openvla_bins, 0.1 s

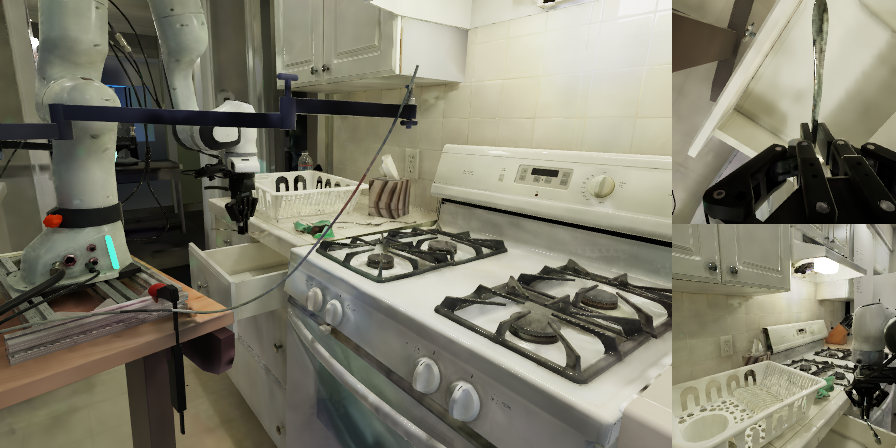R -263 15 1135, -3 97 25, 35 -22 91, 8. Camera 323, 1 -97 -25

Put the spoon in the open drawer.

128 128 128 128 127 128 0
